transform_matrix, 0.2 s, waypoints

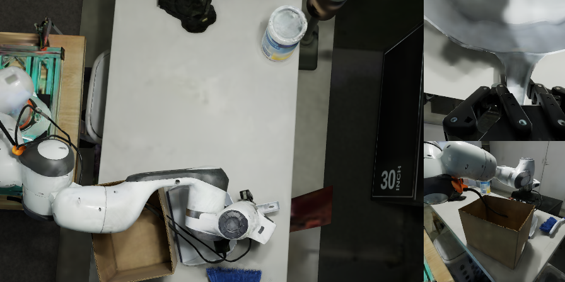R 745 -261 48, 22 6 -97, -27 96 0, 32. Camera 602 -199 1563, 0 9 -100, 100 6 1
matrix: -0.936 -0.271 0.225 0.745 -0.263 0.963 0.065 -0.261 -0.234 0.001 -0.972 0.048; gripper: 0.032

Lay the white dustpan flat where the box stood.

matrix: -0.936 -0.266 0.232 0.749 -0.259 0.964 0.061 -0.255 -0.240 -0.003 -0.971 0.058; gripper: 0.000
